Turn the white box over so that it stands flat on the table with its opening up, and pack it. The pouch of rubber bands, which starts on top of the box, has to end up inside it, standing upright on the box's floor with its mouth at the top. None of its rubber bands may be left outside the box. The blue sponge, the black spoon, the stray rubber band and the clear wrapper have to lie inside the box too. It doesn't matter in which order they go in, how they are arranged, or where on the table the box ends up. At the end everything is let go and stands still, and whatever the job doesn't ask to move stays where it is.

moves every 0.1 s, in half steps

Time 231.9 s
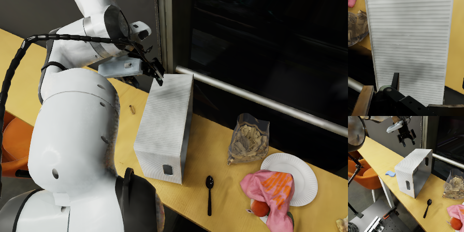C554 R481644382532595499407531519088e470586263

R491484462489492515500
R474506463489492509500
R475508465487492507500
R483504467490492505500
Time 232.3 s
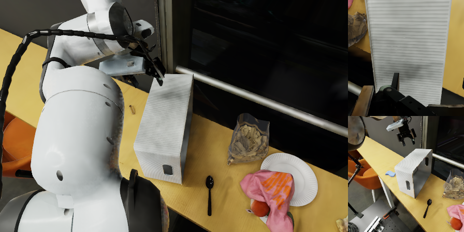C554 R480644381528596498405528517088e472585262

R492496470492494504500
R499492477495496503500
R502488482
R502490488
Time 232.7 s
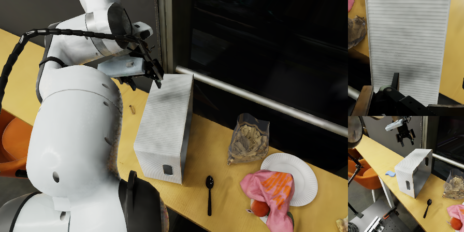C554 R479644378527596496405527514088e472583261

R504496495
hold
R503506505
R500506506
